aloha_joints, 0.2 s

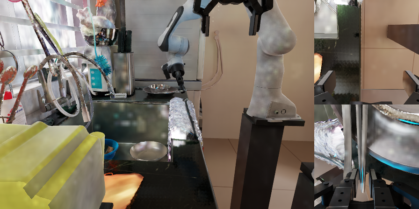R joints -9 27 -29 -122 39 96 -100, 377 -396 47, -19 74 -65, -23 -67 -70, 16. L joints 0 -43 1 -147 0 103 45, 319 254 312, -2 -1 -100, -100 -2 2, 85. Camera 432 704 296, 7 -95 -29, -100 -7 0
[0.002, -0.752, 0.015, -2.571, 0.002, 1.796, 0.783, 1.00, -0.163, 0.476, -0.506, -2.129, 0.677, 1.676, -1.738, 0.18]

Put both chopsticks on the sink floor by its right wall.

[0.002, -0.752, 0.015, -2.571, 0.002, 1.796, 0.783, 1.00, -0.151, 0.458, -0.510, -2.157, 0.683, 1.702, -1.738, 0.00]
